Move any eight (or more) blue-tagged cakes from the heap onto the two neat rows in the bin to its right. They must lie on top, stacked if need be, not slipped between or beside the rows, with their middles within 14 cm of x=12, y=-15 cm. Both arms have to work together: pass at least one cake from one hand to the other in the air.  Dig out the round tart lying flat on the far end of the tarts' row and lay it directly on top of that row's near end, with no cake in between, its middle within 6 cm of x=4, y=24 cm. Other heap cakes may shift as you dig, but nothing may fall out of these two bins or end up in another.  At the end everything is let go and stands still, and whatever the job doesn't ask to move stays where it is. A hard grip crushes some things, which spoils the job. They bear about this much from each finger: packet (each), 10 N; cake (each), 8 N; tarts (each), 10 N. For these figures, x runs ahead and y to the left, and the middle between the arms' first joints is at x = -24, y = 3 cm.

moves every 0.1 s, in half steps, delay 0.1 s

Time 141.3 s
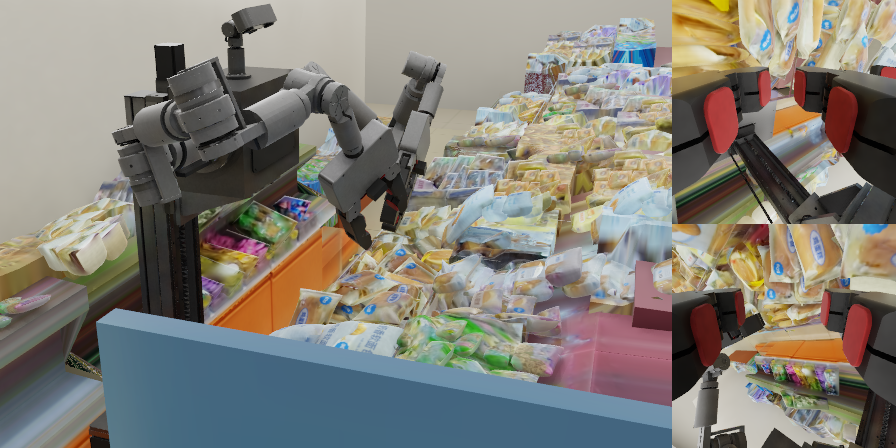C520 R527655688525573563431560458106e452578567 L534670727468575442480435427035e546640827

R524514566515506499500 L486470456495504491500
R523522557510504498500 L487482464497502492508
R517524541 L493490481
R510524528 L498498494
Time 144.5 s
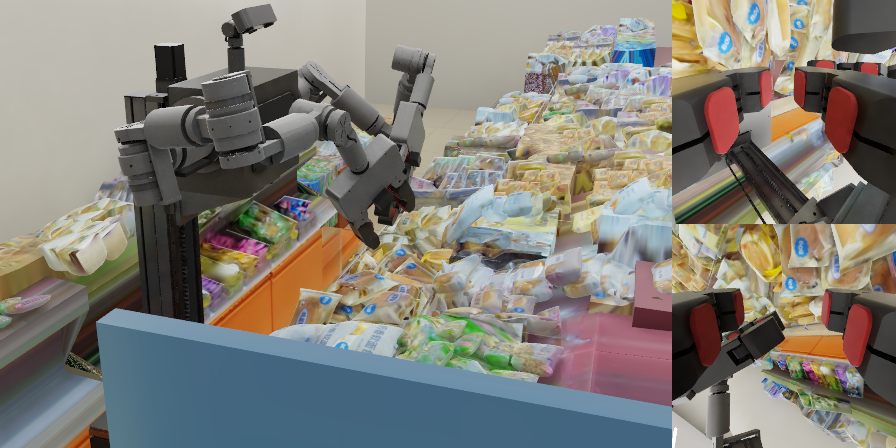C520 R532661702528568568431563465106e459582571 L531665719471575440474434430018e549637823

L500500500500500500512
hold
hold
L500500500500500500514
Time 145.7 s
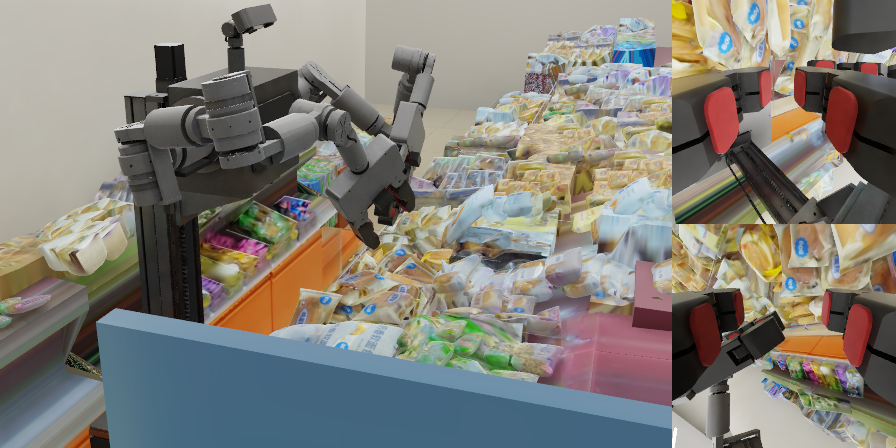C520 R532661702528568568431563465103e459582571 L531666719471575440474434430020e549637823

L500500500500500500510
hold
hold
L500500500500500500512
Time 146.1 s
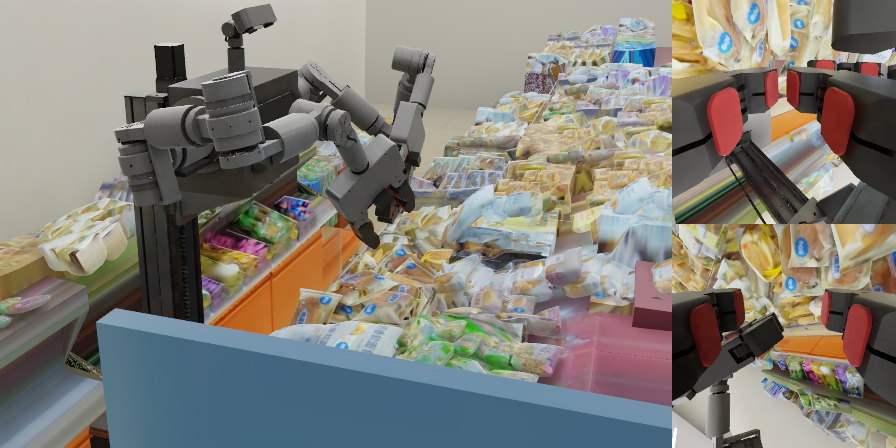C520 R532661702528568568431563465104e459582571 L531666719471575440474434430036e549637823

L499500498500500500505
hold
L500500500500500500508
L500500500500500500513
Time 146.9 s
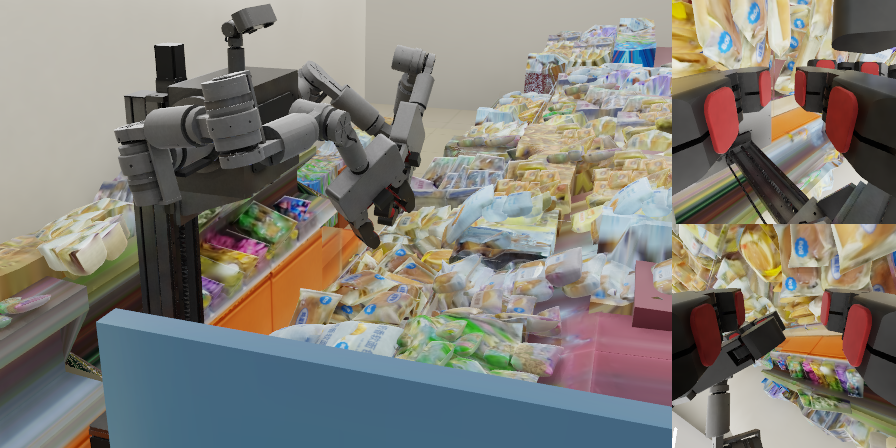C520 R532661702528568568431563465106e459582571 L531666719471575440474434430032e549637823

L500500500500500500506
L500500500500500500511
hold
hold
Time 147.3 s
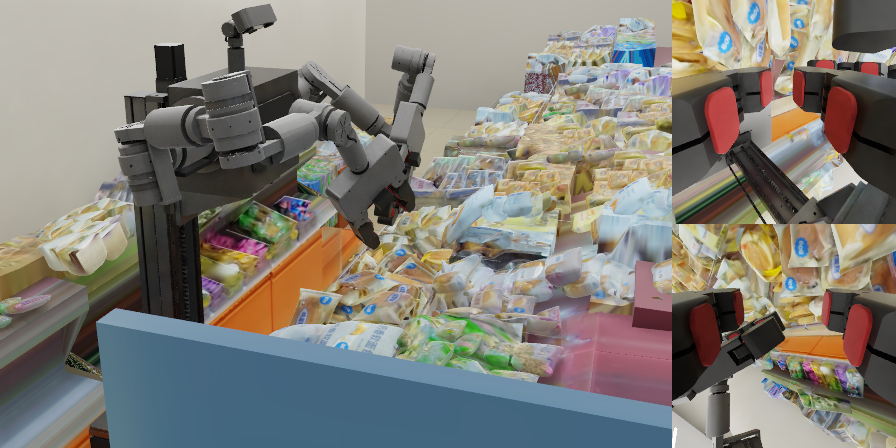C520 R532661702528568568431563465106e459582571 L531666719471575440474434430019e549637823

L500500500500500500508
hold
hold
L500500500500500500513
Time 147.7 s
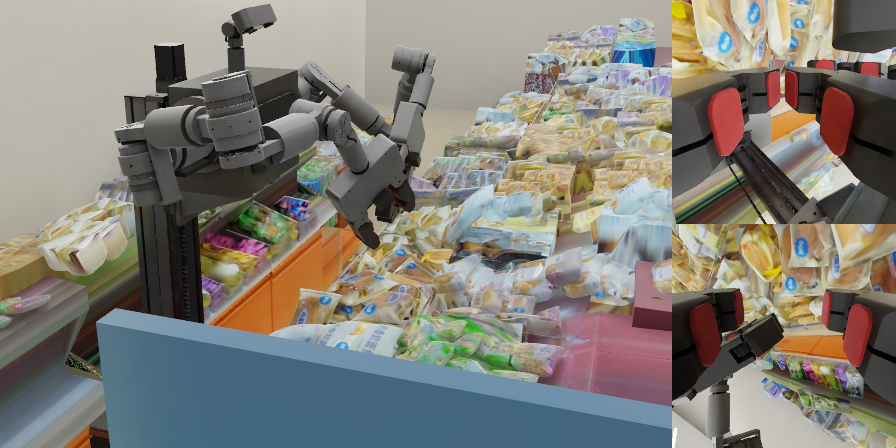C520 R532661702528568568431563465106e459582571 L531666719471575440474434430040e549637823

hold
hold
L500500500500500500513
hold
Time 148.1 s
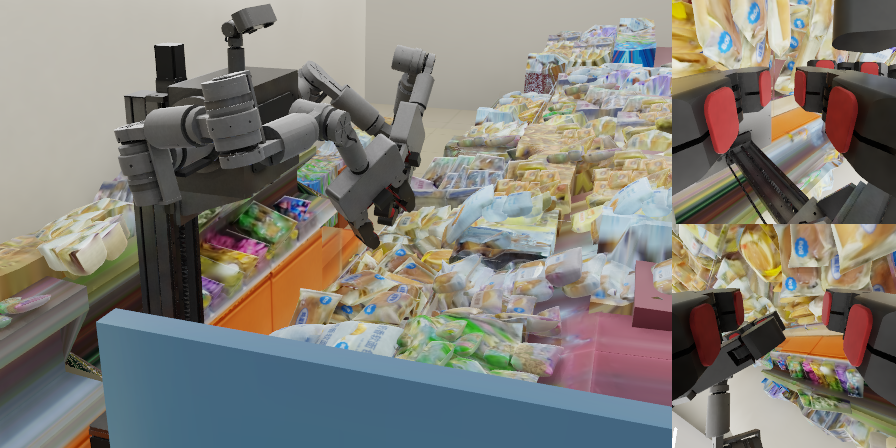C520 R532661702528568568431563465105e459582571 L531666719471575441474434430038e549637823

hold
L500498500500500500512
hold
hold
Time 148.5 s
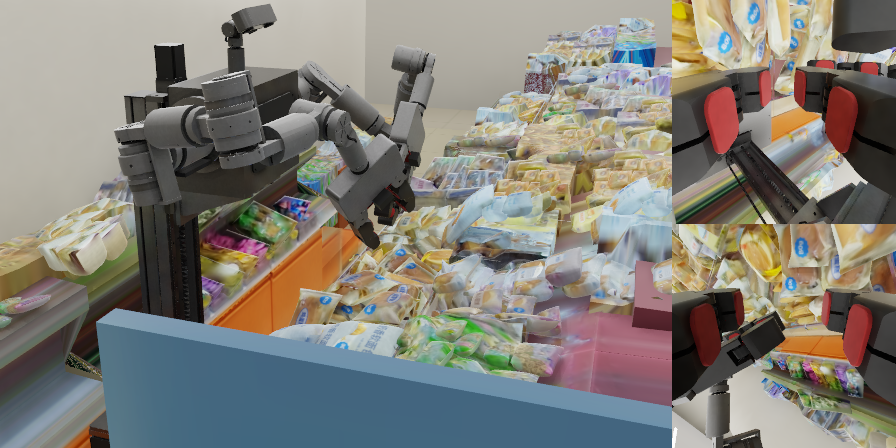C520 R532661702528568568431563465103e459582571 L531665719471575440474434430022e549637823

L500500500500500500511
L500500500500500500505
hold
L500500500500500500507
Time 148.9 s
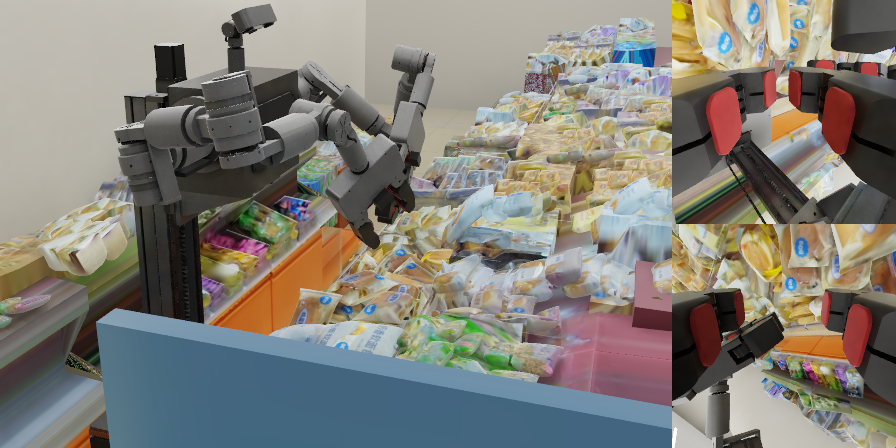C520 R532661702528568568431563465104e459582571 L531665719471575440474434430027e549637823

L500500500500500500510
hold
L500500500500500500507
L500500500500500500512
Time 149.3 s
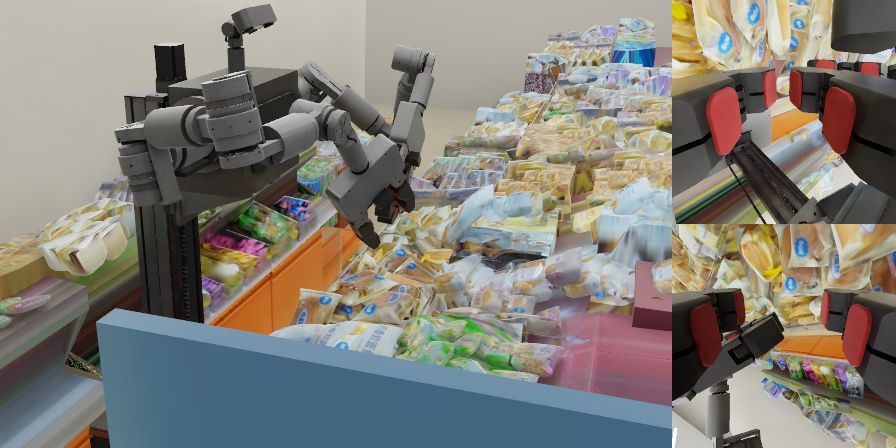C520 R532661702528568568431563465106e459582571 L531665719471575441474434430040e549637823

hold
L500500500500500500506
L502500499500498500511
hold
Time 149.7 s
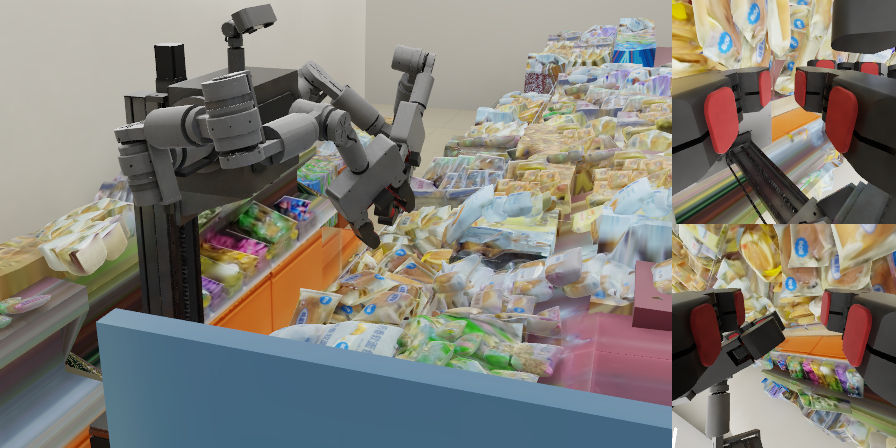C520 R532661702528568568431563465106e459582571 L531665719471575440474434429031e549637823

hold
L500500500500500500512
hold
hold
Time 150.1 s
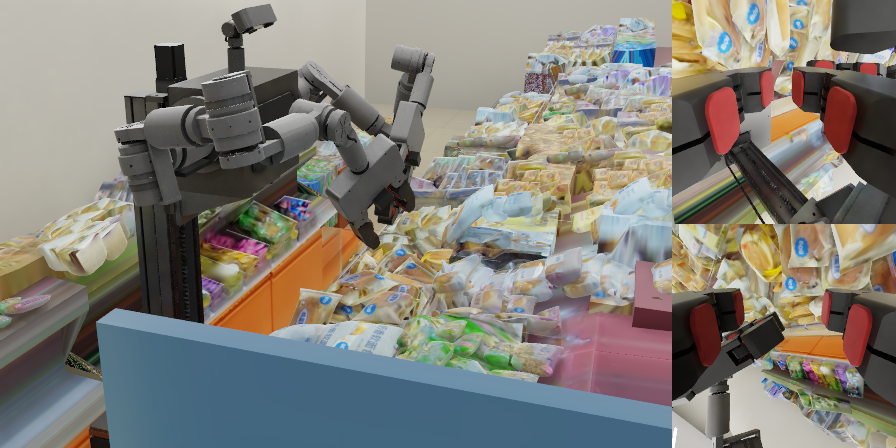C520 R532661702528568568431563465106e459582571 L531665719471575440474434429020e549637823

L500500500500500500514
hold
hold
L500500500500500500508
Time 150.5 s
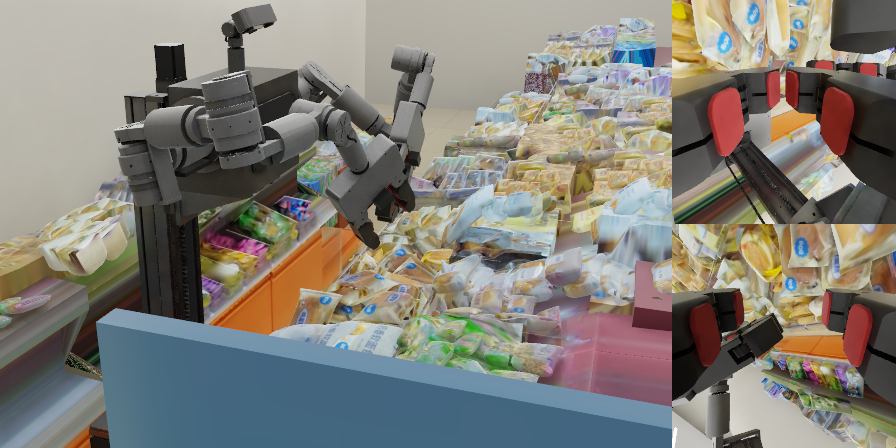C520 R532661702528568568431563465106e459582571 L531665719471575440474434429029e549637823

hold
hold
L500500500500500500514
hold
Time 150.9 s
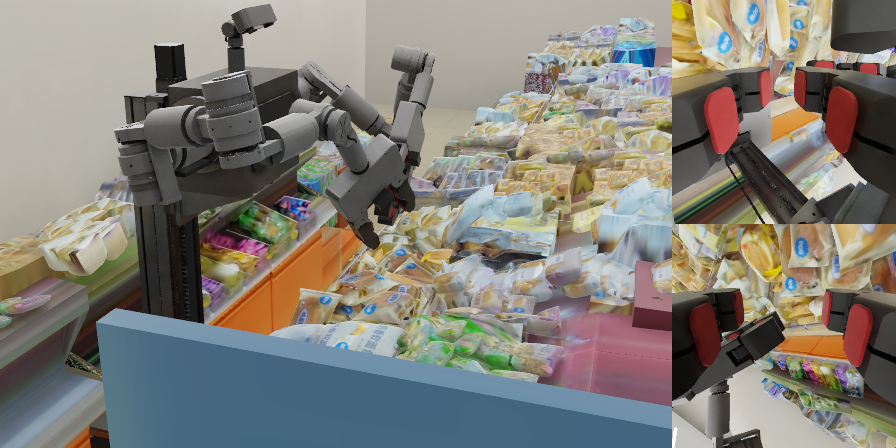C520 R532661702528568568431563465105e459582571 L531665719471575440474434429038e549637823

hold
L500500500500500500515
hold
hold
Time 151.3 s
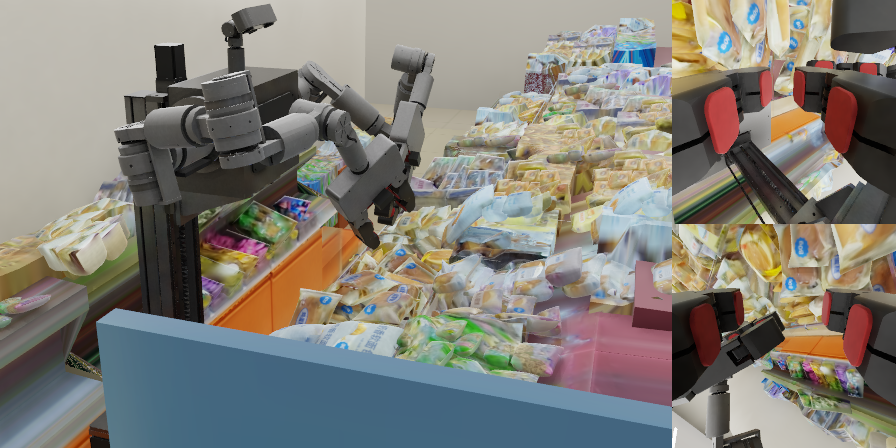C520 R532661702528568568431563465104e459582571 L531665719471575440474434429019e549637823

L500500500500500500512
hold
hold
L500500500500500500511
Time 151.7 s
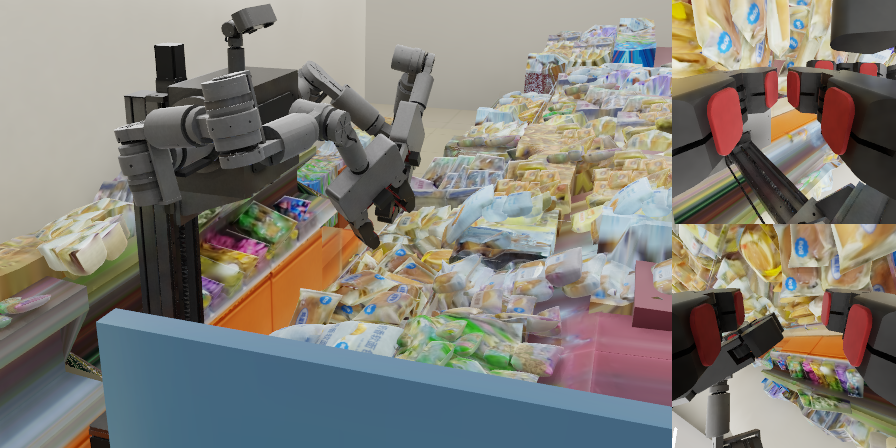C520 R532661702528568568431563465103e459582571 L531665719471575440474434429036e549637823

L500500500500500500510
hold
L500500500500500500511
L500500500500500500509
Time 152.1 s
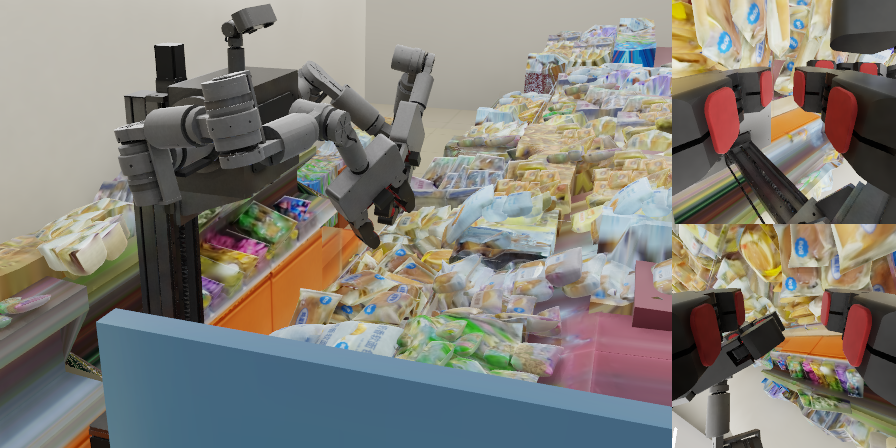C520 R532661702528568568431563465104e459582571 L531665719471575440474434429040e549637823

hold
L500500500500500500510
L500500500500500500511
hold
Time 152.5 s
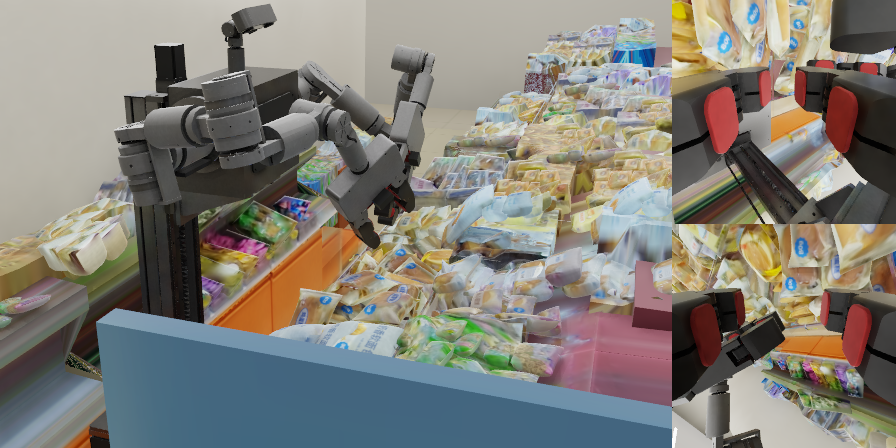C520 R532661702528568568431563465106e459582571 L531665719471575440474434429032e549637823

L500500500500500500505
L500500500500500500511
hold
hold
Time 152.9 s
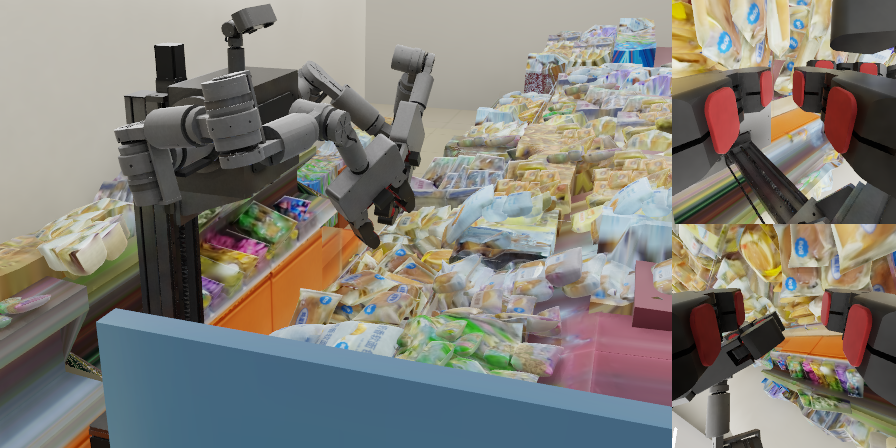C520 R532661702528568568431563465106e459582571 L531665719471575440474434429013e549637823

L500500500500500500513
hold
hold
L500500500500500500513
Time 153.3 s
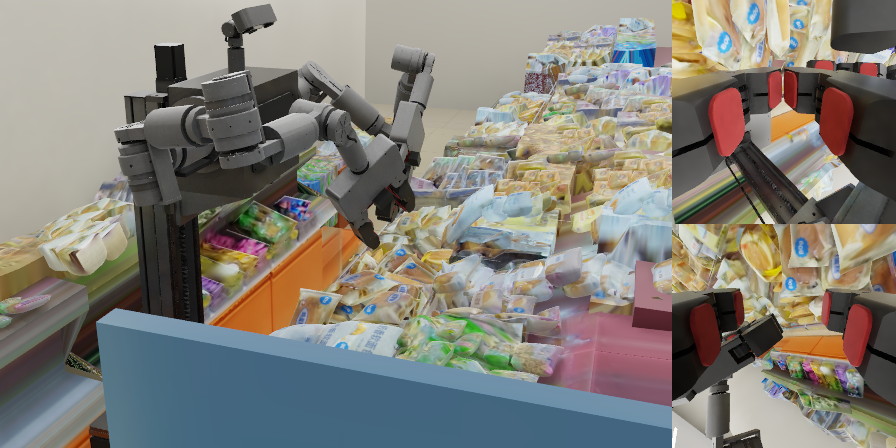C520 R532661702528568568431563465106e459582571 L531665719471575440474434429040e549637823

hold
hold
L500500500500500500510
hold
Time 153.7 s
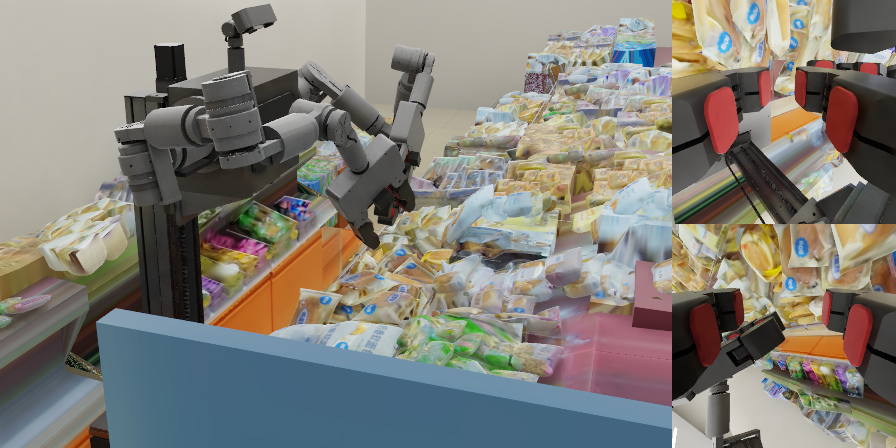C520 R532661702528568568431563465106e459582571 L531665719471575440474434429038e549637823

hold
L500500500500500500511
hold
hold
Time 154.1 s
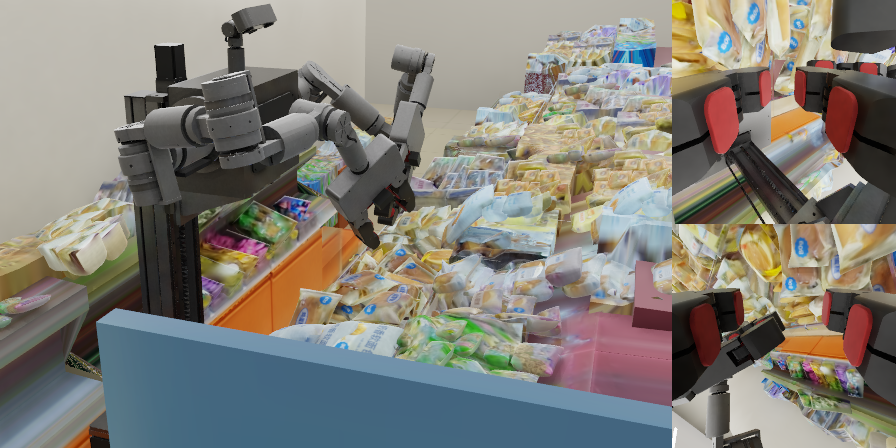C520 R532661702528568568431563465106e459582571 L531665719471575440474434429024e549637823

L500500500500500500509
L500500500500500500513
hold
R493488488 L500500500500500500540
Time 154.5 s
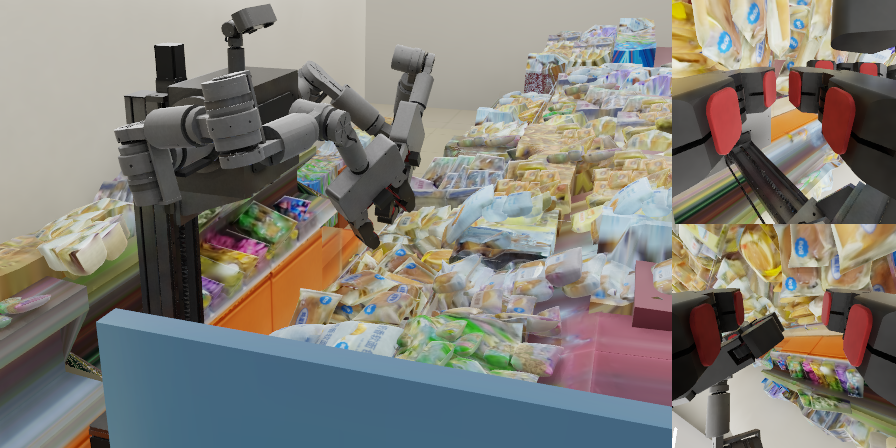C520 R532661702528568568431563465104e458582570 L531665719471575440474434429032e549637823

R489476476 L500498500500500500540
R481472449498498501500 L500498500500500500540
R471472428494496500500 L500500500500500500540
R463484405490496502500 L501506485506500493516
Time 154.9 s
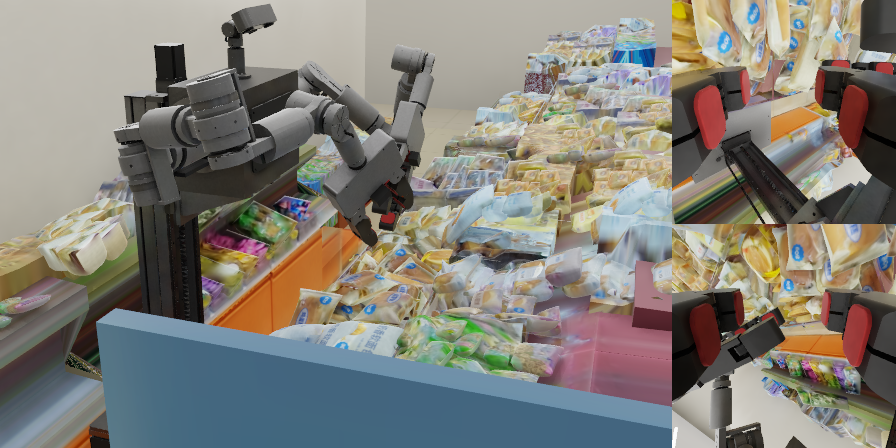C520 R529656692527569567431562463103e452581565 L531665719471575440474434429101e550635820

R460494391486496503500 L502510470513500489512
R458498386485494501500 L503514450518500480505
R456498386485494501500 L504518437524500474500
R461498395486494503500 L505518432526500473500
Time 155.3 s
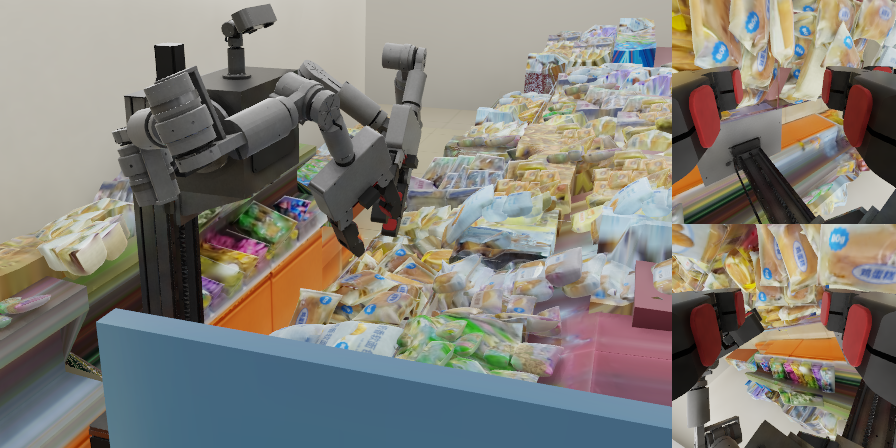C520 R519656668523577560432557454104e441580559 L532669710482586452467448421106e553626807

R465498404488494502500 L505518432526502473500
R473498433492496501500 L503526444520502480500
R481498456494498500500 L502530454515500484500
R492498477 L499534468507500491500e471526440
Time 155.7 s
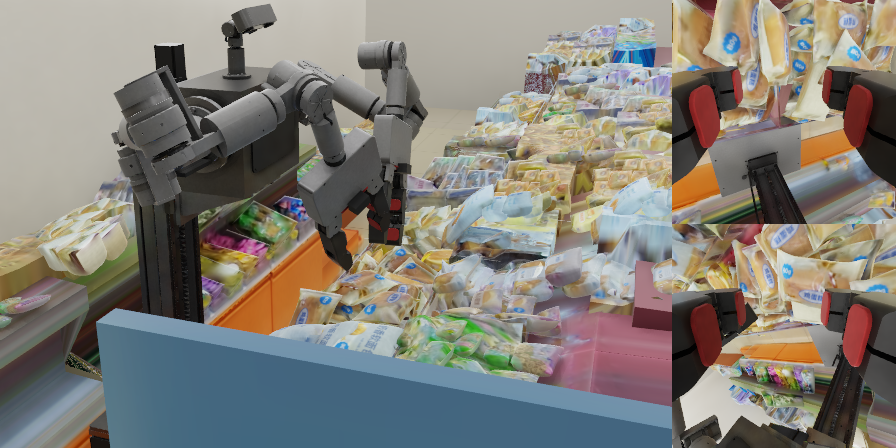C520 R513655653520581555433553448106e434579555 L532675698496594466460468414106e552617786

R498498494 L499540479e475554467
L498520488
L499506498
hold
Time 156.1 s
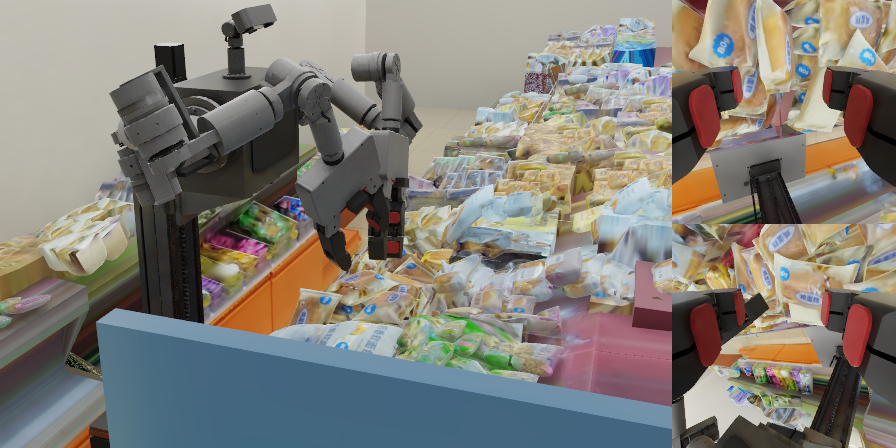C520 R513655652520581555433553448105e433579555 L531680695497594467459469414106e549621780

hold
hold
hold
hold
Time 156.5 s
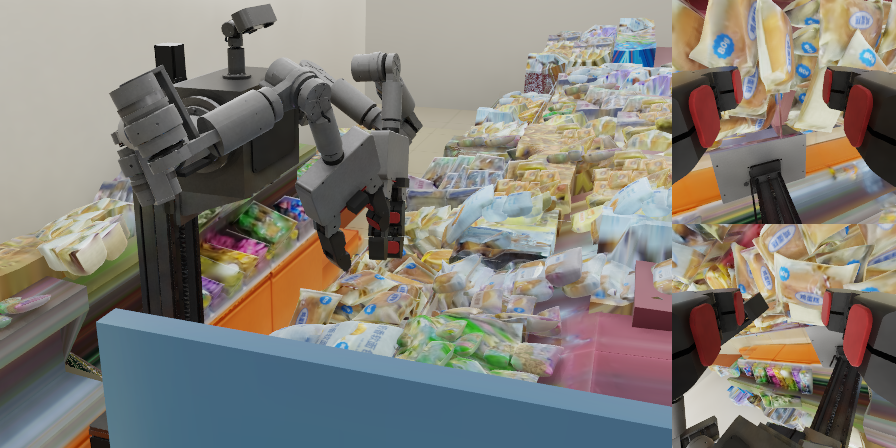C520 R513655652520581555433553448106e433579555 L532680695497594467459469414106e549621780

hold
hold
hold
hold
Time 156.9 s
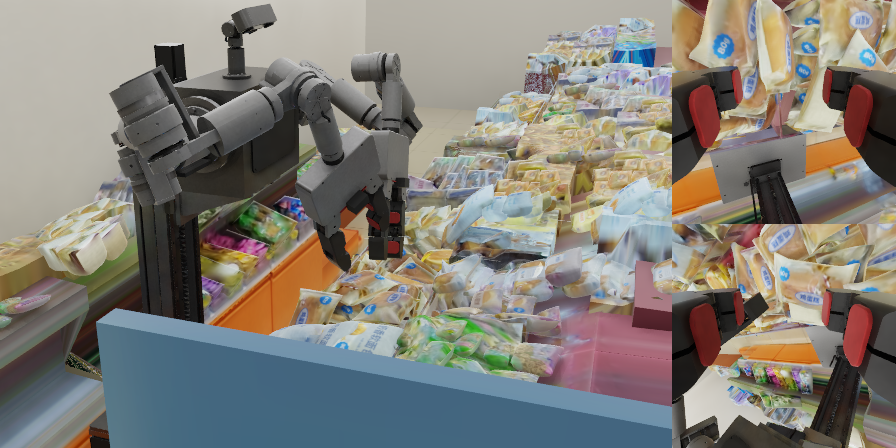C520 R513655652520581555433553448106e433579555 L532680695497594467459469414106e549621780

hold
hold
hold
hold
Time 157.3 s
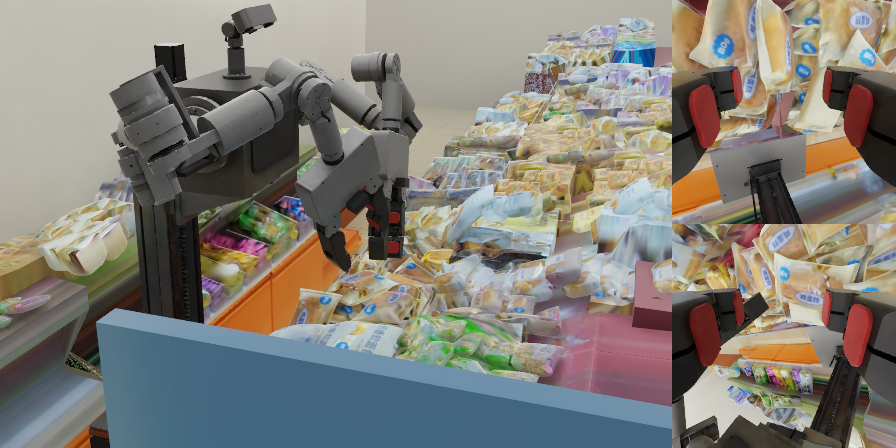C520 R513655652520581555433553448105e433579555 L532680695497594467459469414106e549621780

hold
hold
hold
hold
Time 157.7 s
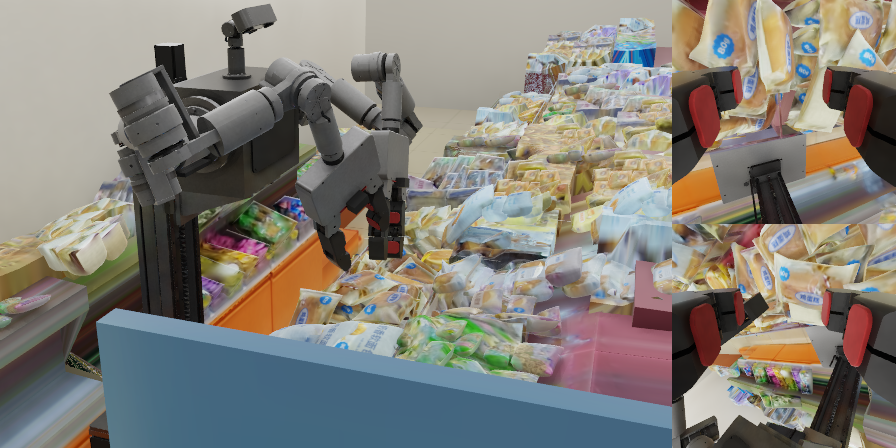C520 R513655652520581555433553448103e433579555 L532680695497594467459469414106e549621780

hold
hold
hold
hold
